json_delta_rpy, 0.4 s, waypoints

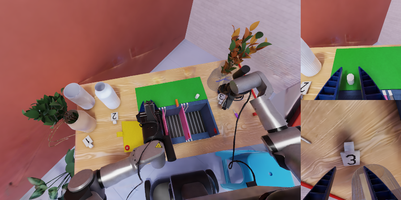R 475 -345 50, 17 -13 -98, 62 79 0, 61. L 460 140 202, 92 -2 -39, -2 -100 0, 35. Camera 199 138 895, 37 -2 -93, -19 -98 -5

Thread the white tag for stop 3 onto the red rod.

{"right": {"position": {"x": 2.4, "y": 2.9, "z": -16.3}, "rotation": {"roll": -0.1, "pitch": 0.3, "yaw": 4.5}, "grip": 0.61}, "left": {"position": {"x": 0.0, "y": 0.2, "z": -0.2}, "rotation": {"roll": 0.0, "pitch": 0.1, "yaw": 0.0}, "grip": 0.35}}
